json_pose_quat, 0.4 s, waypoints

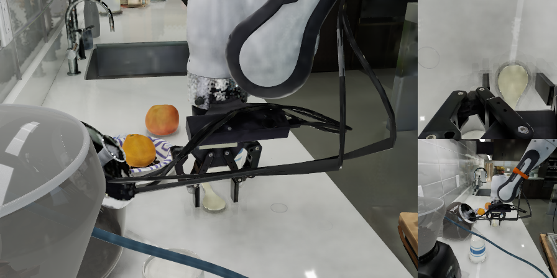R 467 -143 19, 1 -2 -100, 96 27 0, 60. Camera 450 498 413, 4 -91 -41, -100 -4 0
{"arm": {"position": [0.467, -0.143, 0.019], "rotation": [0.011, 0.602, 0.798, -0.007], "gripper": 0.060}}

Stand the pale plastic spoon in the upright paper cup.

{"arm": {"position": [0.469, -0.144, 0.012], "rotation": [0.011, 0.605, 0.796, -0.008]}}
